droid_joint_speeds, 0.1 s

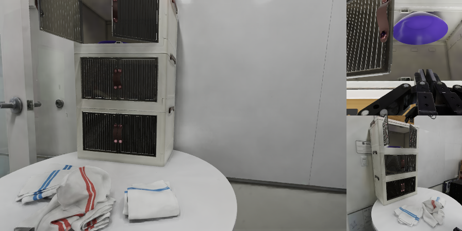R joints 16 -4 -9 -93 -6 143 9, 707 65 791, 81 1 -58, 0 100 2, 7. Camera 47 -354 347, 98 16 -12, 16 -99 3

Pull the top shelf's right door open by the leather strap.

[-0.12, 0.43, 0.02, 0.48, 0.15, -0.05, -0.15, 1.00]
